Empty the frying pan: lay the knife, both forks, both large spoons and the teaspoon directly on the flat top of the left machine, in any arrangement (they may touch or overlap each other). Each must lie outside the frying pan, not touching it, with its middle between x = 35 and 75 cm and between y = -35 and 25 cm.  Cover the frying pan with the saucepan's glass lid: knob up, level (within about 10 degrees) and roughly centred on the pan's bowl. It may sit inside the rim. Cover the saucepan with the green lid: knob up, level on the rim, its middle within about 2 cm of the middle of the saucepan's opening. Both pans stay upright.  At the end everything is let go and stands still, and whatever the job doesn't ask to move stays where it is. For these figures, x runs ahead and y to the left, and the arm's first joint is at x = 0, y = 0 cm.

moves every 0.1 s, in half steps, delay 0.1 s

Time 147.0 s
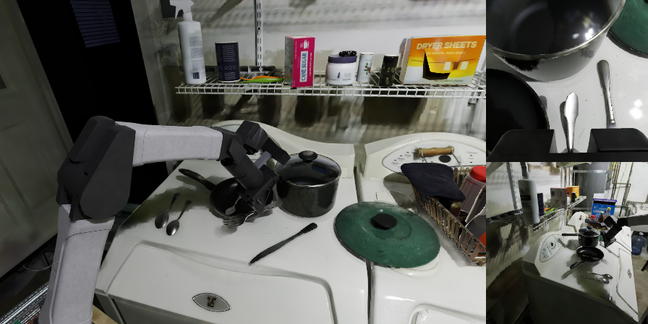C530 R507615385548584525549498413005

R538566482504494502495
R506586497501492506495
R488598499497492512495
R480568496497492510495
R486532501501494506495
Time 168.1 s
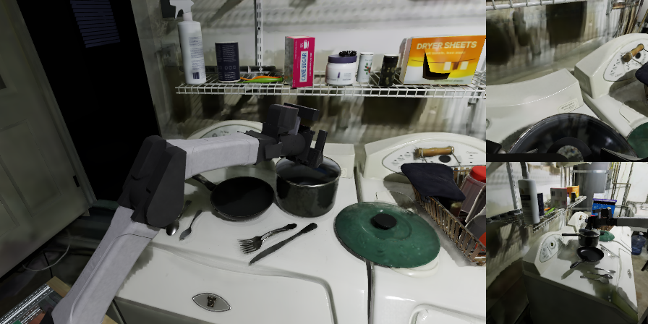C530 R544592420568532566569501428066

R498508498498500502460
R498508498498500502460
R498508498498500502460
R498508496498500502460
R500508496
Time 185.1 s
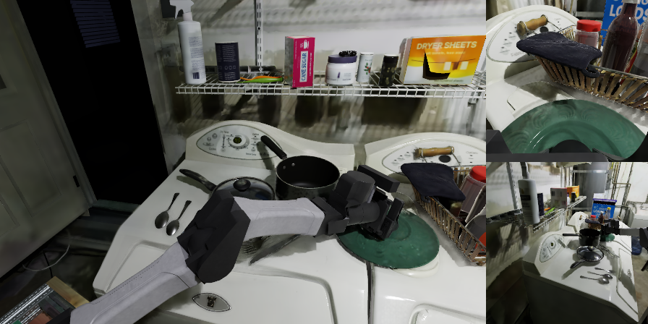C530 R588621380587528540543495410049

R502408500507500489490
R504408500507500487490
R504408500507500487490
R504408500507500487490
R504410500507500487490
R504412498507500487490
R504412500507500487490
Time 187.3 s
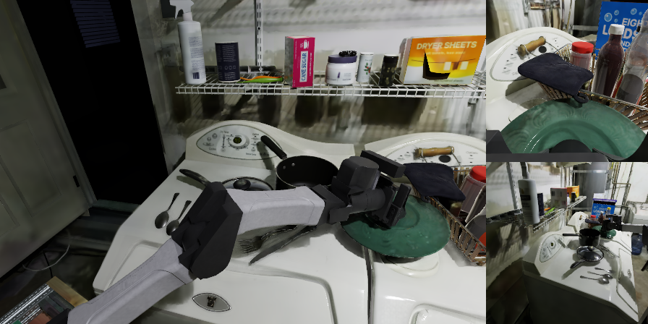C530 R589608378589523540542495409049

R500524504
R500524502
R485516486
R471512469500496504490
R451504447497494506490
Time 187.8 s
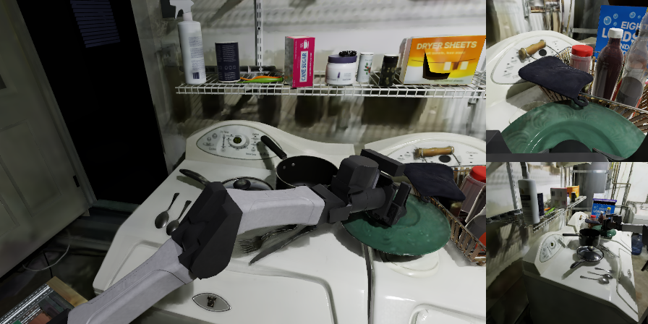C530 R589609378589522540542496409049

R436480433497492508490
R445428428500492500490
R457382429503490494490
R473344449503488490490
R479334470503486492490
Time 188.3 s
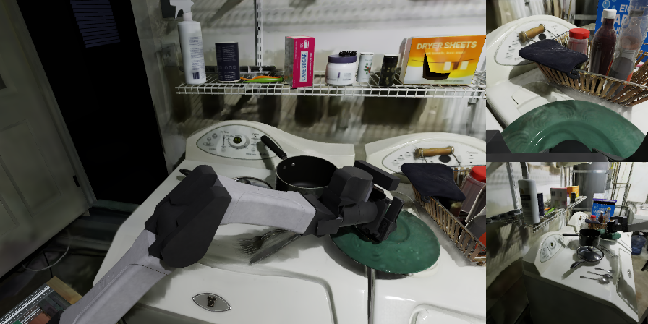C530 R579608369586529542545497411049

R469354511501482494490
R461374548503478492490
R444412575503476494490
R428440599503476494490
R416458616500474496490
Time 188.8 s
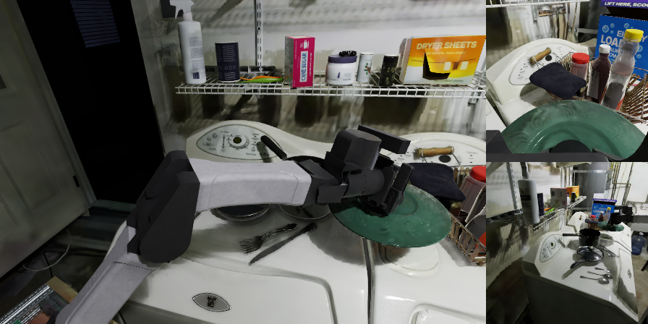C530 R576589371584528546549498413049

R412468616500476498490
R415474602500480500490
R421480586500486502490
R428484573500490504490
R431486569500492504490
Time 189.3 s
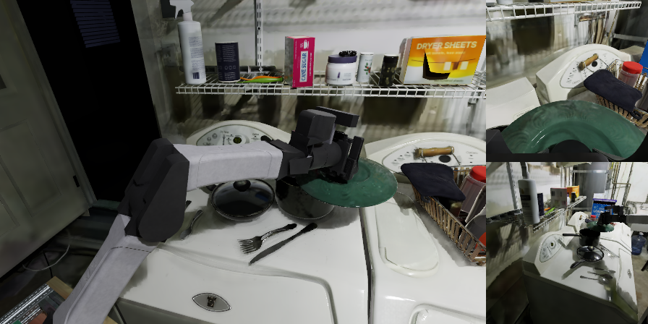C530 R560587397575527560563498422049

R435482570502494502490
R434476578502492500490
R438486576502492500490
R446498573504492500490
R469526545
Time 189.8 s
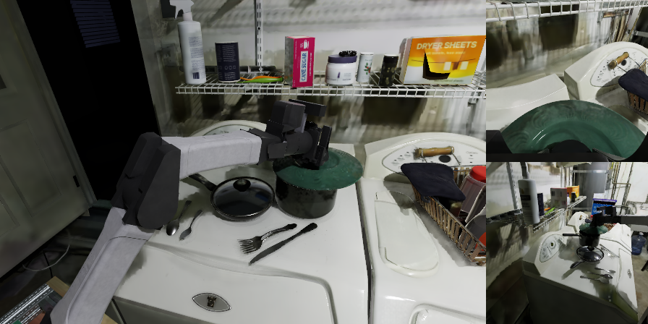C530 R546587414570529565569498427049

R492558515
R504580496
R510614479489506511490
R507626475484504517490
R504614476484504517490
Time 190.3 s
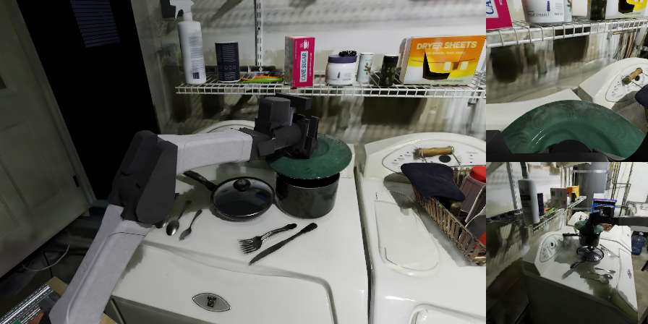C530 R543584422570520569571499429049

R506594479489502513490
R508586481489502511490
R506588481489502513490
R506590479487502513490
R506584481489502513490
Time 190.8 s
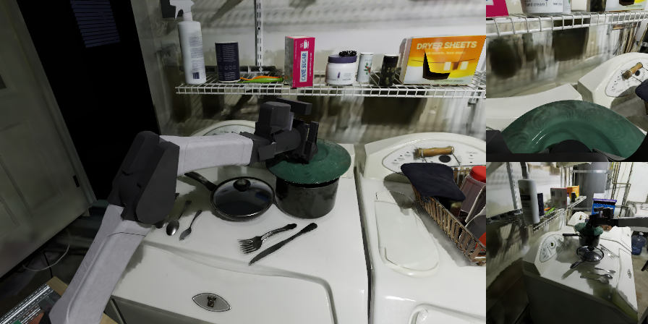C530 R543587421570522568570499429049

R503566486491502509490
R500544496493500505490
R496518502
R493504507
R493506507
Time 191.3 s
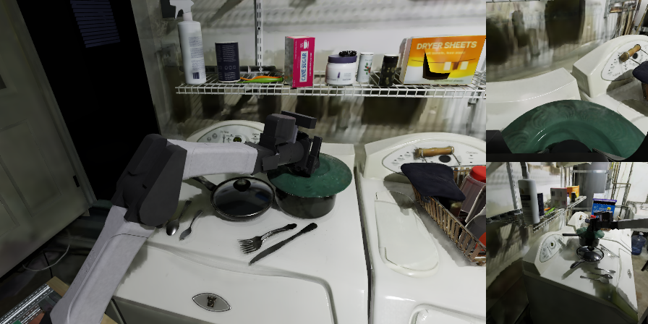C530 R544596418570528566569500427049

R493510505
R496514504
R496514502
R496514502
R496514502498498502515
R496514502498500502515
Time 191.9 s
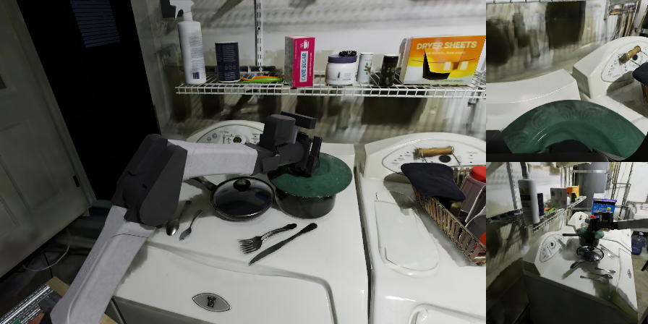C530 R544596418570527566569499428049

R496514502498500502514
R490536497491500509500
R488540497491498511500
R492532499493498507500
R494526499495500506500
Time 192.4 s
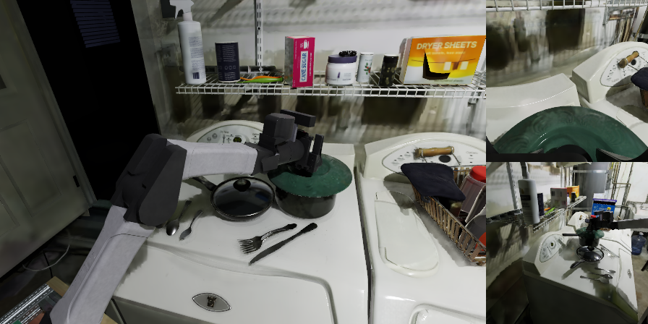C530 R545594418571525566569499427062

R496522500495500506500
R496514502496500504512
R496500502498500502512
R498486504500500502505
R500476504
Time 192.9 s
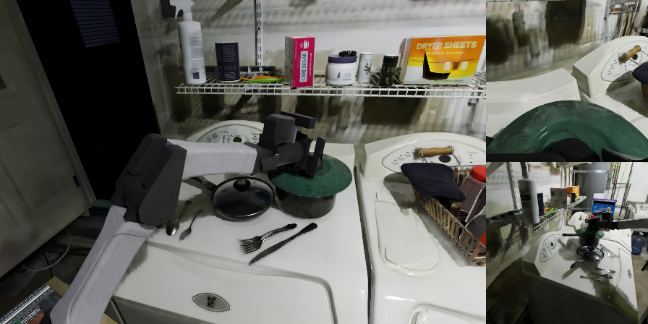C530 R544596418570528566569499428075

R491460493
R482446484
R458430462
R435420443
R421422428
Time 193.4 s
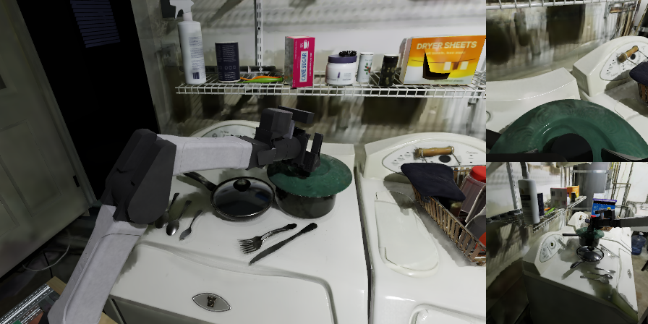C530 R540591414569529566569499428075

R414432421
R412448419
R414460421
R430472437
R443480450
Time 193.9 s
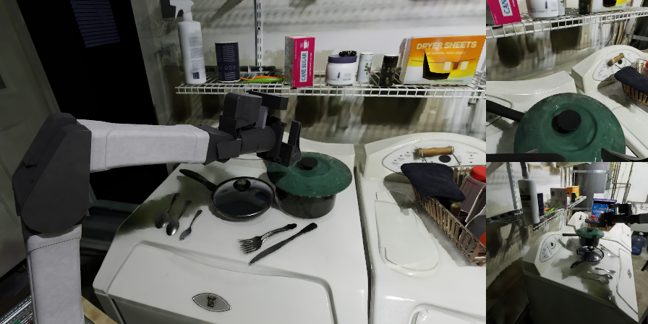C530 R522576398570527566569499428075

R465500470
R482516484
R491526493495500506500
R492530495495500506500
R494526495
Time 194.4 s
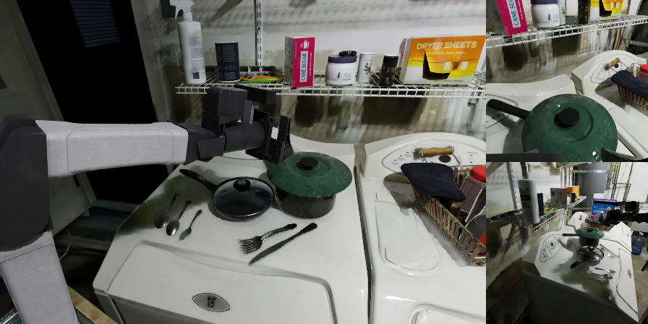C530 R517571393570525567569499428075

R494524495
R496516498
R496508500
R498504500
hold
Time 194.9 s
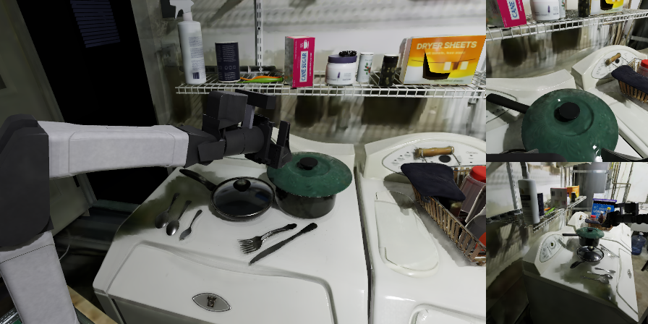C530 R517574393570527566569499428075

hold
hold
hold
hold
hold
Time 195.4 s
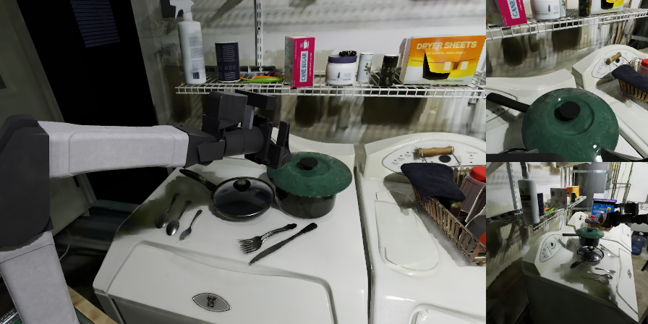C530 R517574393570527566569499428075

hold
hold
hold
hold
hold
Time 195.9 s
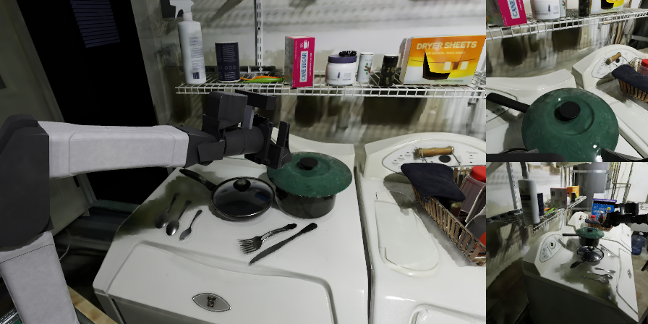C530 R517574393570527566569499428075

hold
hold
hold
hold
hold
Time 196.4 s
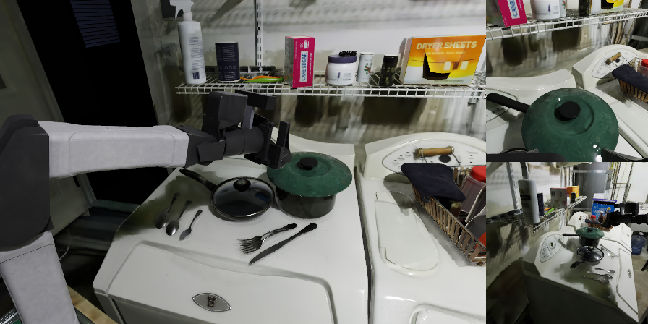C530 R517574393570527566569499428075

done
